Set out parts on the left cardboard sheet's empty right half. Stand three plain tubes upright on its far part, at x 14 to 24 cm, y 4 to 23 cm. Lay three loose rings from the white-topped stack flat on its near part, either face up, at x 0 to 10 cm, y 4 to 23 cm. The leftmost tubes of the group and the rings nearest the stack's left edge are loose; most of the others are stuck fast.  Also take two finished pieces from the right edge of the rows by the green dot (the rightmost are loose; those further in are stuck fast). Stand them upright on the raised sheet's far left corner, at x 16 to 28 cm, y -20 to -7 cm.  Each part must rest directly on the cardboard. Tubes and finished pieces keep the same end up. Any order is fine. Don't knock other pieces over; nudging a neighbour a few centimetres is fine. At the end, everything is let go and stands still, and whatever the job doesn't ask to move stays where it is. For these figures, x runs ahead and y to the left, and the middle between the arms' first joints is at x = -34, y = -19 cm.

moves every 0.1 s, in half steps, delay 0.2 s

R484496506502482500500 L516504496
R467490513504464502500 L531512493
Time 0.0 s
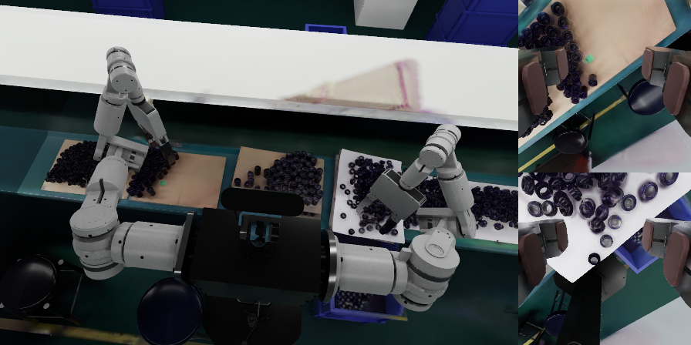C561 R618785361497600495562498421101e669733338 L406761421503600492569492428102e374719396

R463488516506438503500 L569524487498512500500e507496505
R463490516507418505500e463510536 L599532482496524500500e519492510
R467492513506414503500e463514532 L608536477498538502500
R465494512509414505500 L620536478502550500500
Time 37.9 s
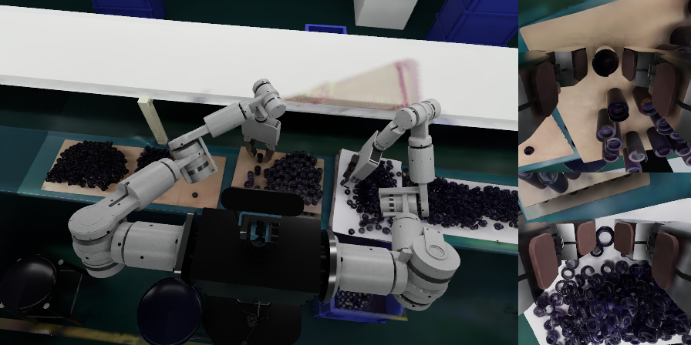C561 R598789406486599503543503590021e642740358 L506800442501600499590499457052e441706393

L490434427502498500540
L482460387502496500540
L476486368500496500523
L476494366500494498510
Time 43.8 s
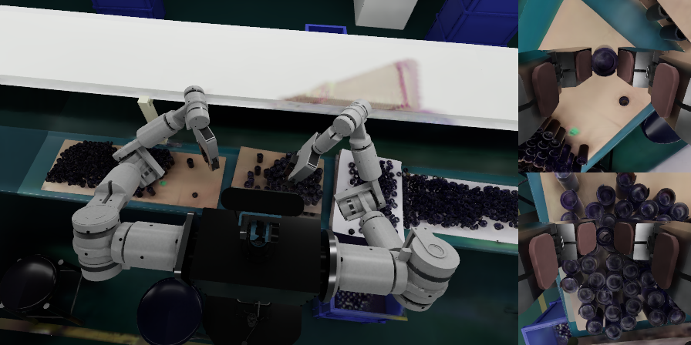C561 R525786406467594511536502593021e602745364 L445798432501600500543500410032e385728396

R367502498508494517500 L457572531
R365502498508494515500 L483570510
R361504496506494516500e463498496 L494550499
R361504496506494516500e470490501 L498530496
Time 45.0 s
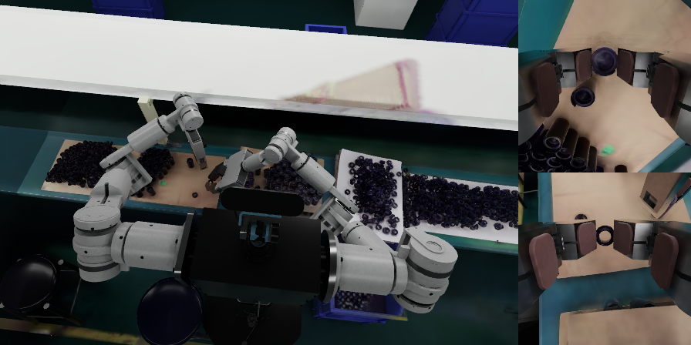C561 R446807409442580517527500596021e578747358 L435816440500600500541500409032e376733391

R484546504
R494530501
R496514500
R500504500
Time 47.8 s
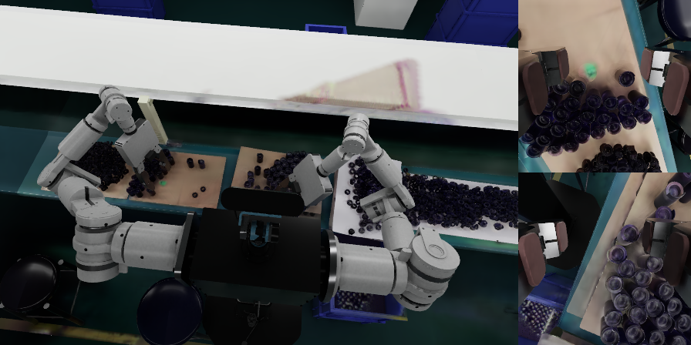C561 R535787373465593494473496596101e630740362 L391797408513597482450490414101e333722369

R623500443503474488500e536516474 L465498475e471478473
R623502441503478488500e531522471 L474498481e473476477
R619498448501482490500 L481498488
R626492457501484492500 L487500493
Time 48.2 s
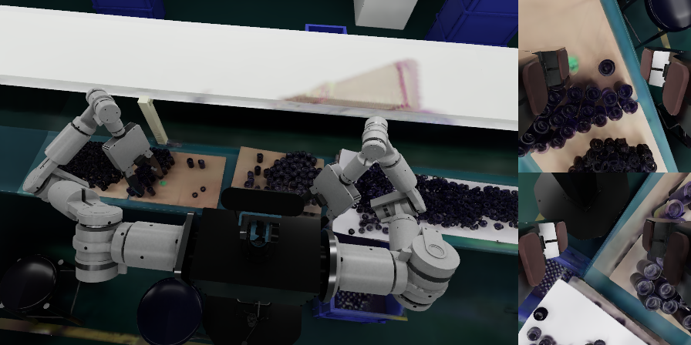C561 R561787360476597490453498588101e640740358 L383797403513597480447490416101e328719363

R620488470501488494500 L496500496
R611486481502494496500e550506459
R591488489e539510464
R569490491
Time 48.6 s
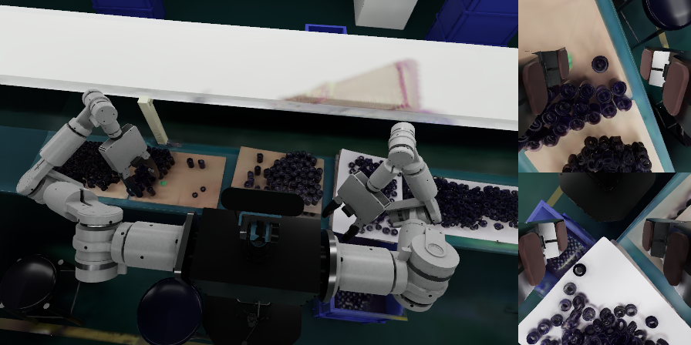C561 R587785353482598488444500583101e651741350 L382797402513597480447490416101e326717361

R546492495
R530494497
R514498499
R504500500
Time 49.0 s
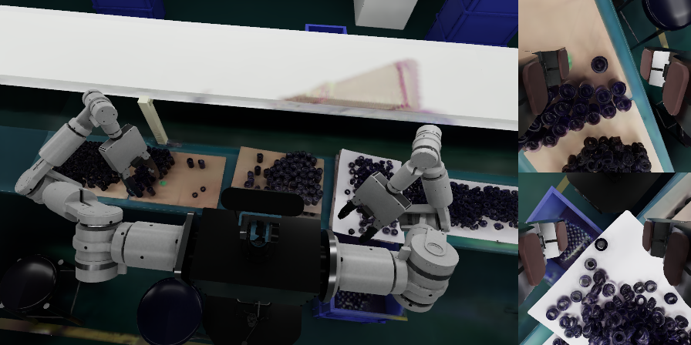C561 R597783352482598489444499583101e657742345 L382797402513597480447489416101e325716361

hold
hold
R506510503500498498460 L500510500500500500460
R511522505500498498460 L500522500500502500460
R512538503 L500536500500502500496
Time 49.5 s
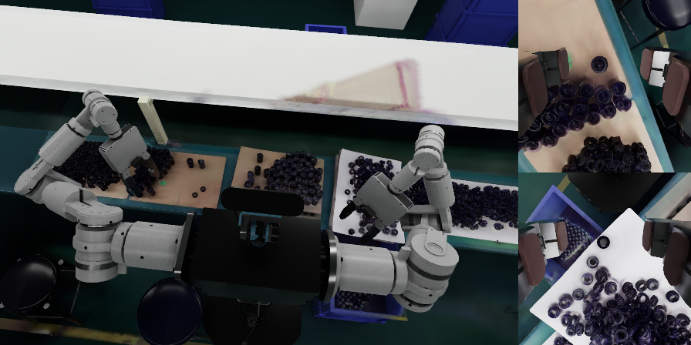C561 R598783352482598489444499583076e658742343 L382797402513597480447490416078e325716361

R512550503500500500490 L500544500500500500492
R508554499500500500493 L500548498
R504554496498500498509 L500552496
R502542496 L498548498
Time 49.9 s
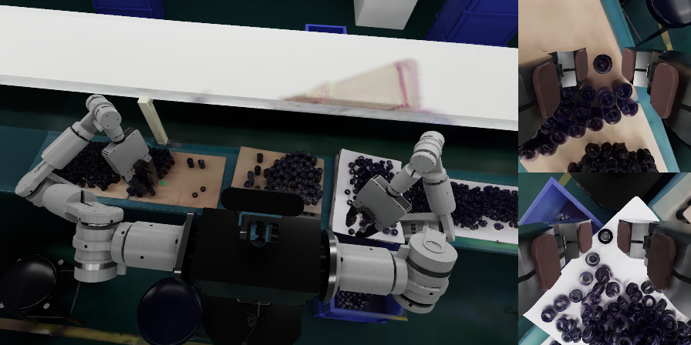C561 R601792353483598488443500582048e661746337 L382804403513597481447490416053e325719360

R500532496 L496544498
R500520498500500500507 L498534500500500500480e495500494
R500512498 L498524498500500500480e496494496
R500500500 L500500500
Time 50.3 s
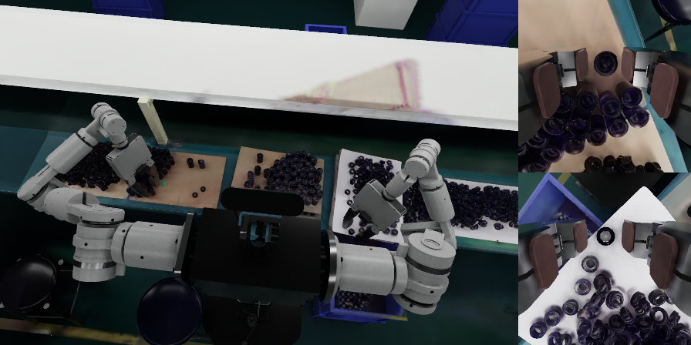C561 R601800352484598488443501582055e662749331 L382813402513597480446490416035e325722358

R500500500 L500500500500500500500
R500502500500500500505 L503504508
L498506498
L500500500
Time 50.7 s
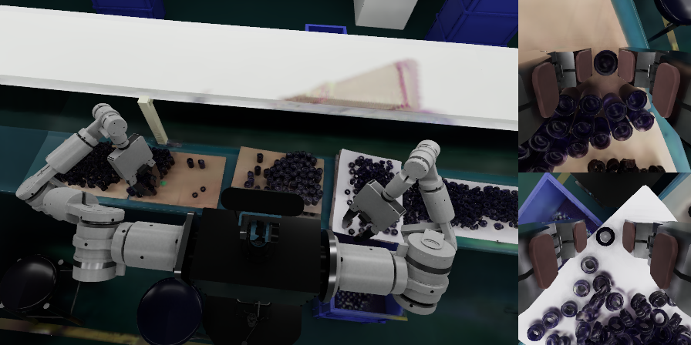C561 R601800352484598488443501582054e662750330 L383814404513597481446491416032e325721358

R500500500500500500506
hold
hold
hold
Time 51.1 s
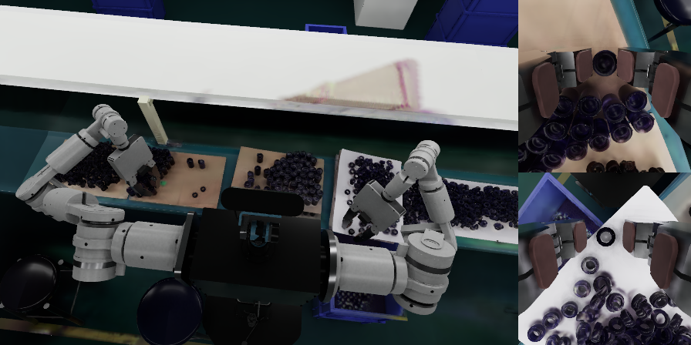C561 R601801352484598488443501582053e662750330 L383814403513597481446491416032e325721358

R500500500500500500505
hold
hold
R500500500500500500505
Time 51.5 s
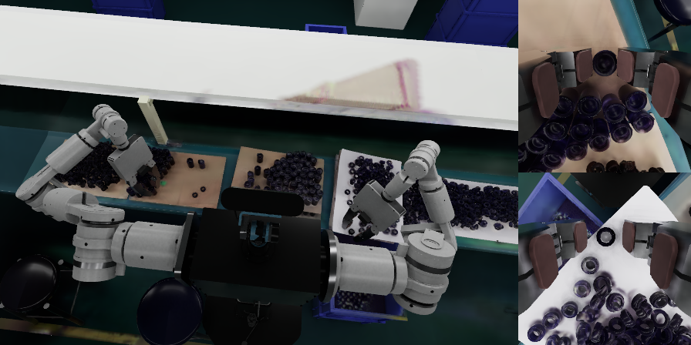C561 R601801352484598488443501582049e662750330 L383815403513597481446491416032e325721358

hold
hold
hold
R500500500500500500506
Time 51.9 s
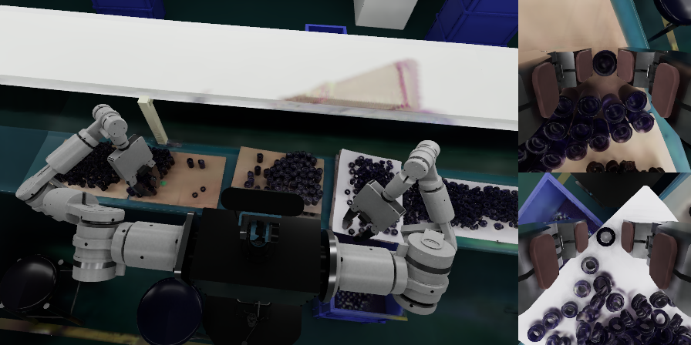C561 R601801352484598488443501582049e662750330 L383815403513597481446491416032e325721358

hold
hold
hold
hold
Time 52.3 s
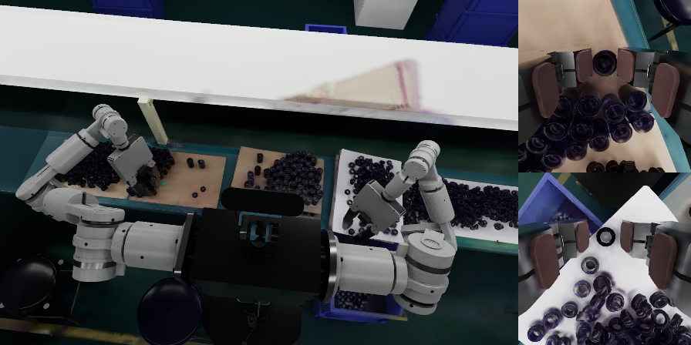C561 R601801352484598488443501582051e662750330 L383815403513597481446491416032e325721358

hold
hold
R500500500500500500506
hold
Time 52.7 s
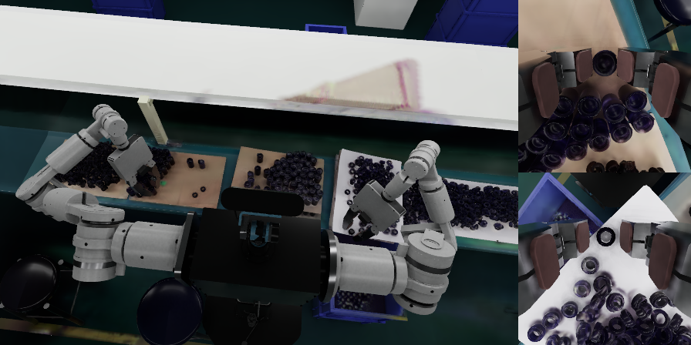C561 R601801352484598488443501582055e662750330 L383815403513597481446491416032e325721358

hold
hold
R498500500500500500505
hold
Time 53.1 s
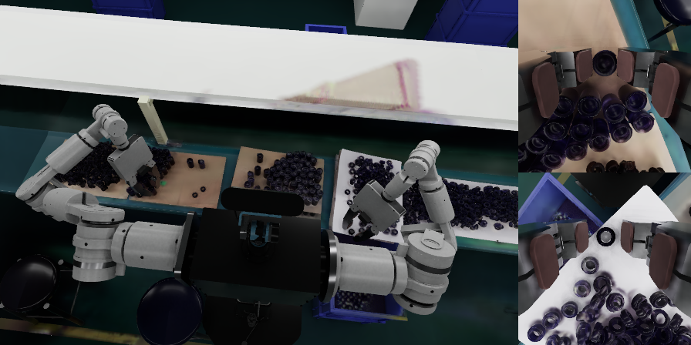C561 R601801352484598488443501582053e662750330 L383815403513597481446491416032e325721358

hold
R500500500500500500505
hold
hold
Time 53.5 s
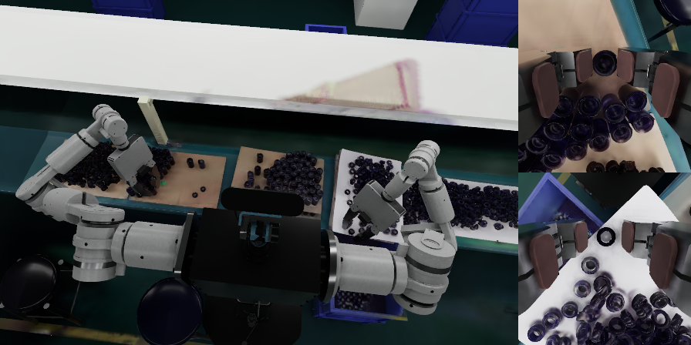C561 R601801352484598488443501582054e662750330 L383815403513597481446491416032e325721358

hold
R500500500500500500506
hold
hold
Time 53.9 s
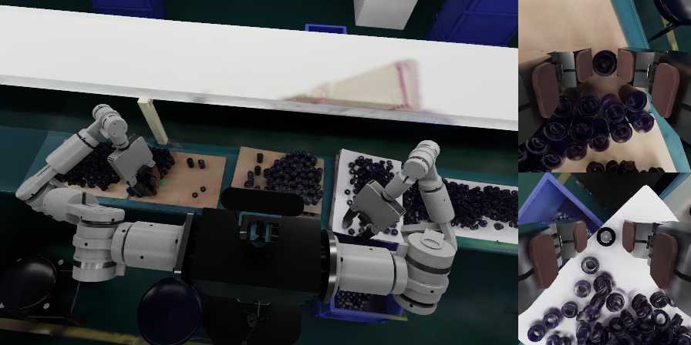C561 R601801352484598488443501582055e662750330 L383815403513597481446491416032e325721358

hold
R500500500500500500506
hold
hold
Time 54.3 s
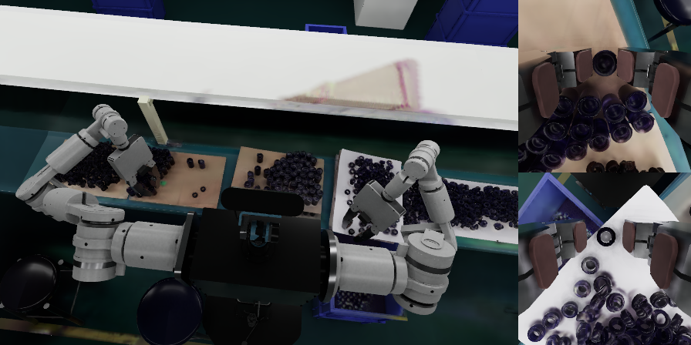C561 R601801352484598488443501582054e662750330 L383815403513597481446491416032e325721358

hold
hold
hold
hold
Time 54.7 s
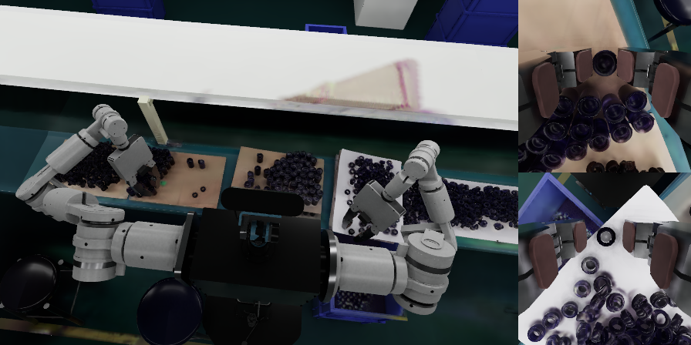C561 R601801352484598488443501582054e662750330 L383815403513597481446491416032e325721358

R500500500500500500505
hold
hold
hold
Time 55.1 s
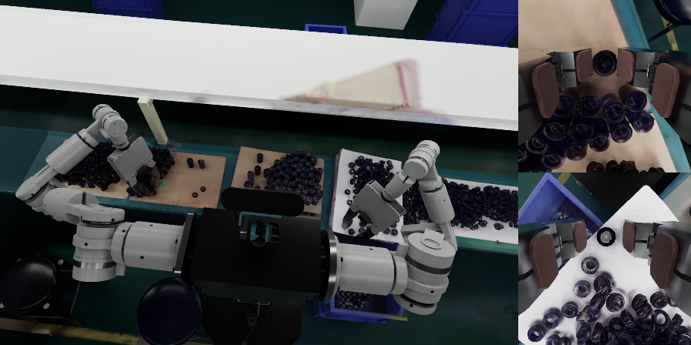C561 R601801352484598488443501582052e662750330 L383815403513597481446491416032e325721358

R500500500500500500506
hold
hold
hold
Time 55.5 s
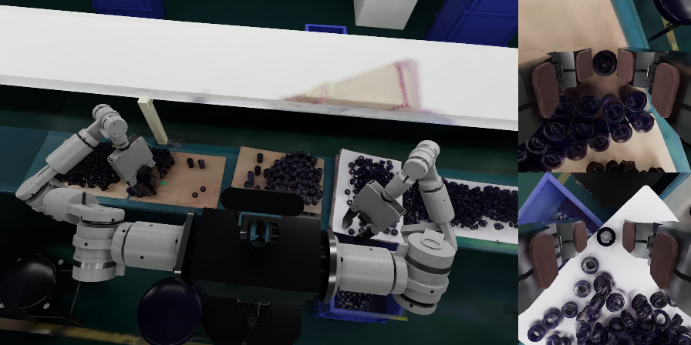C561 R601801352484598488443501582050e662750330 L383815403513597481446491416032e325721358

R502500500500500500506
hold
hold
hold
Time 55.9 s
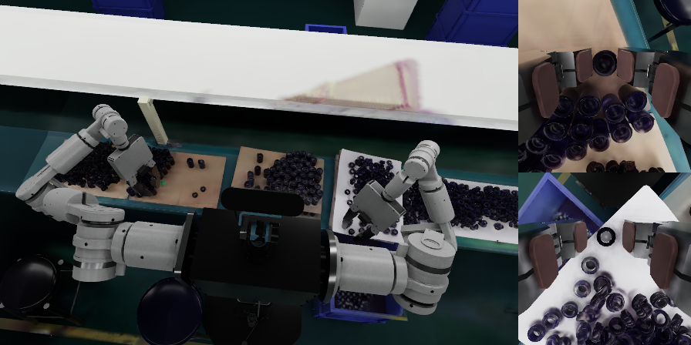C561 R601801352484598488443501582050e662750330 L383815403513597481446491416032e325721358

R500500500500500500505
hold
hold
R500500500500500500505
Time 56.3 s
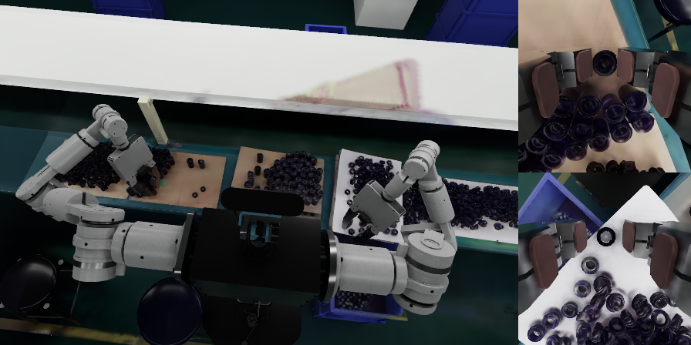C561 R601801352484598488443501582052e662750330 L383815403513597481446491416032e325721358

hold
hold
hold
R500500500500500500506
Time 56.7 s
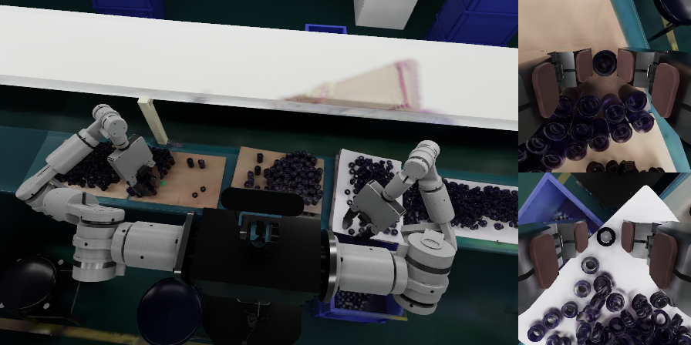C561 R601801352484598488443501582050e662750330 L383815403513597481446491416032e325721358

hold
hold
hold
R500500500500500500505
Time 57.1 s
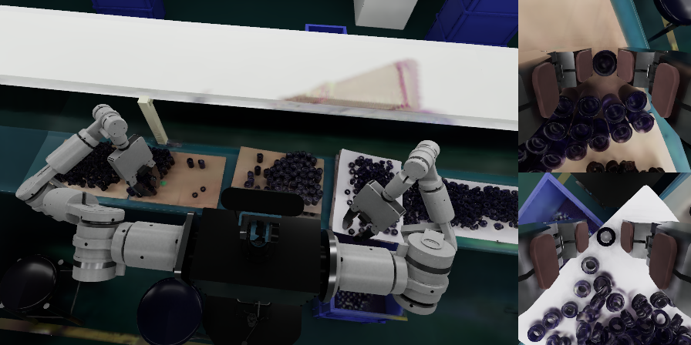C561 R601801352484598488443501582051e662750330 L383815403513597481446491416032e325721358

hold
hold
hold
hold
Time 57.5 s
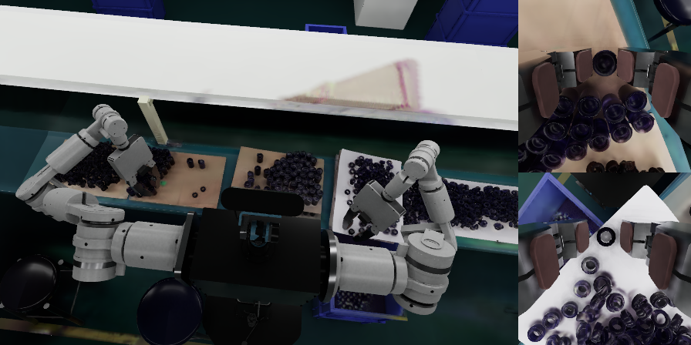C561 R601801352484598488443501582053e662750330 L383815403513597481446491416032e325721358

hold
hold
R500500500500500500506
hold
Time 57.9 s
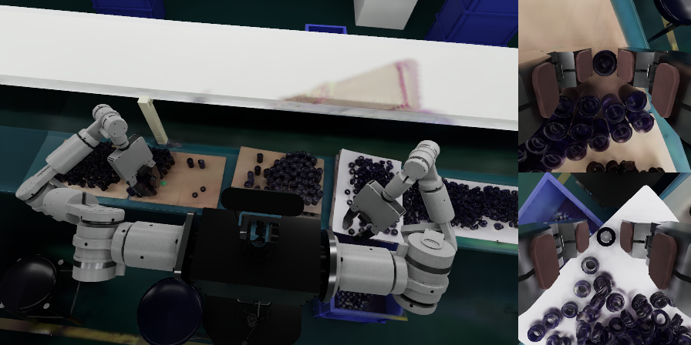C561 R601801352484598488443501582052e662750330 L383815403513597481446491416032e325721358

hold
hold
R500500500500500500505
hold
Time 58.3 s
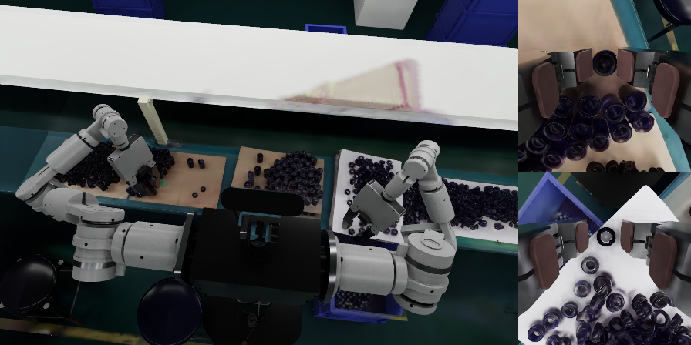C561 R601801352484598488443501582055e662750330 L383815403513597481446491416032e325721358

hold
R500500500500500500505
hold
hold
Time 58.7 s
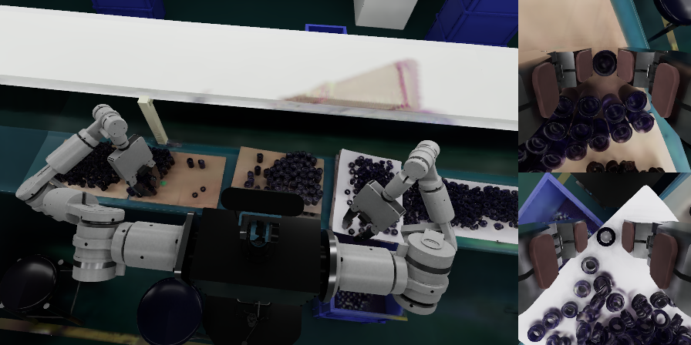C561 R601801352484598488443501582054e662750330 L383815403513597481446491416032e325721358

hold
R500500500500500500506
hold
hold
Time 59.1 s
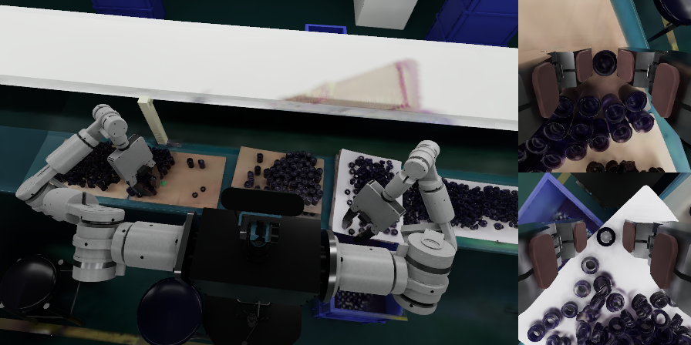C561 R601801352484598488443501582055e662750330 L383815403513597481446491416032e325721358

hold
R500500500500500500505
hold
hold
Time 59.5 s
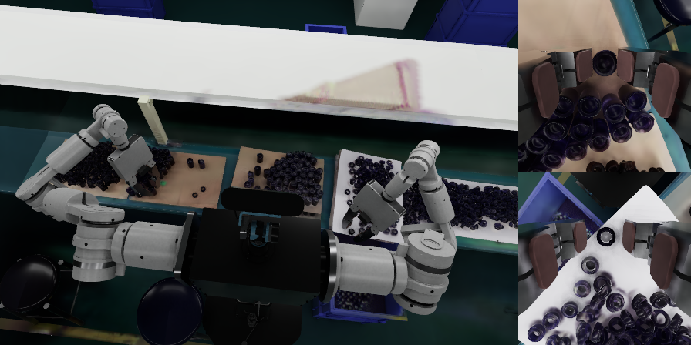C561 R601801352484598488443501582054e662750330 L383815403513597481446491416032e325721358

R500500500500500500505
hold
hold
hold
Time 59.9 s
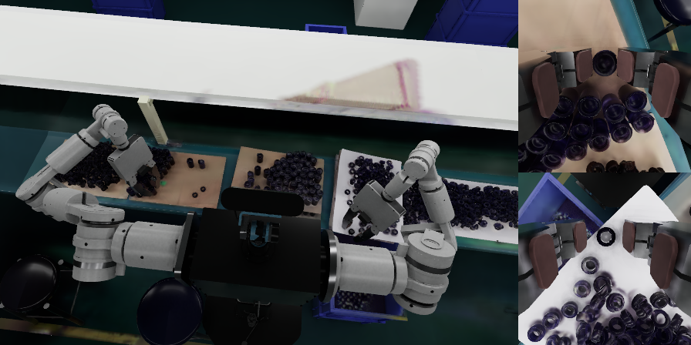C561 R601801352484598488443501582053e662750330 L383815403513597481446491416032e325721358

R500500500500500500506
L500500500498500500521
R500502500 L500500500498498502521
R500504500500502502505 L500504500500498502506
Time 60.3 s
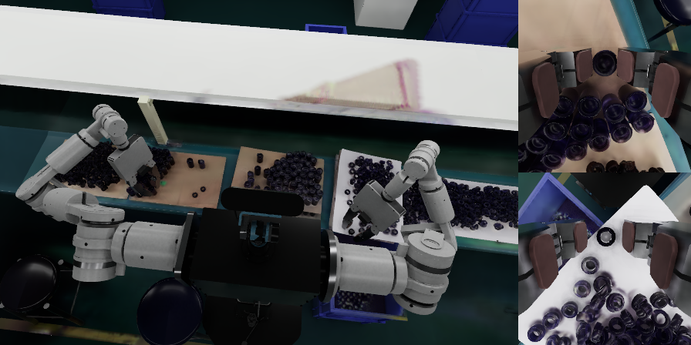C561 R601801352484598488443501582051e662750330 L383815403513597481446491416038e325722358

R500504500 L498510500
L500510500
L500508500
L500504498498500500481
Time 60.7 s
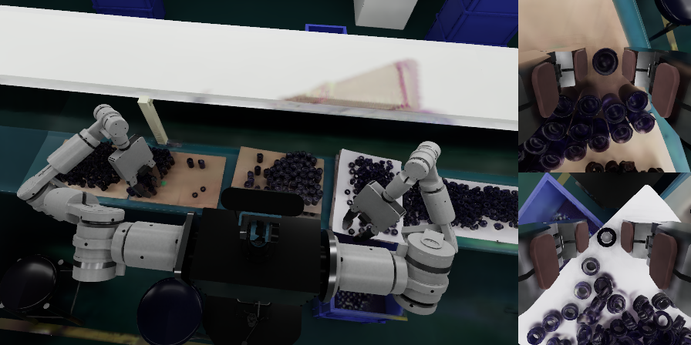C561 R601801352483598488444501583051e662750329 L382816404513597481447490416051e325722358

L500502498498500500484e496486504
L500500500500500500506e494484503
hold
L500500500500500500506
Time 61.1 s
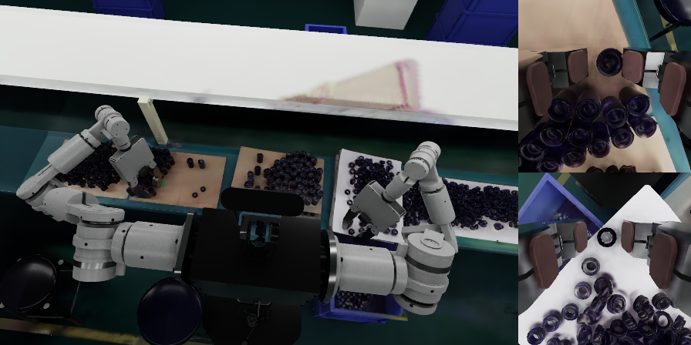C561 R601801352483598488444501583052e663750329 L383817403513597480447490416030e325721358

hold
hold
hold
L500492500e496482504
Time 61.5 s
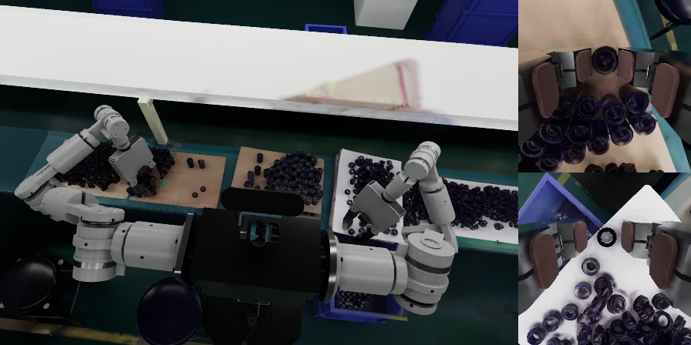C561 R601801352483598488444501583052e662750329 L382817404513597481447490416032e324720358

Re492508503 L500482500e495476507
Re490508503 L496460500
L500444500
L500444504
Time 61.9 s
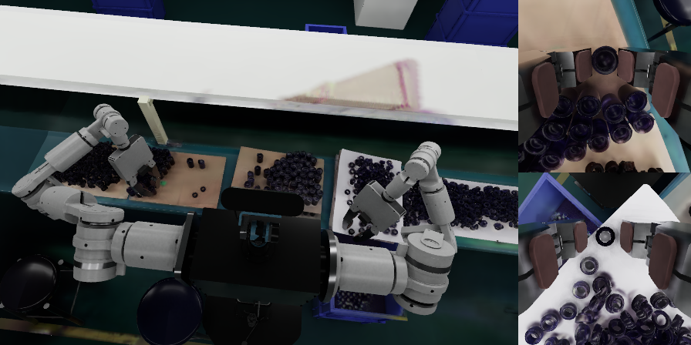C561 R601801352483598488444500583052e662751329 L383814403513597480447490416032e324717359

L500448504
L500470504
L500492504
hold
